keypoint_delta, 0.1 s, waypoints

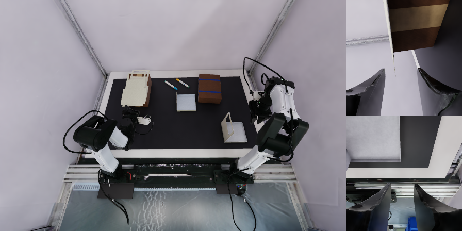R 420 708 364, 1 100 2, 100 -1 2, 30. L -300 765 478, -3 18 98, 0 98 -18, 42. Camera 855, -2 87 49, 100 3 0

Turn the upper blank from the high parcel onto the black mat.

R463462494466490534488495559 L502498522500492505499482500
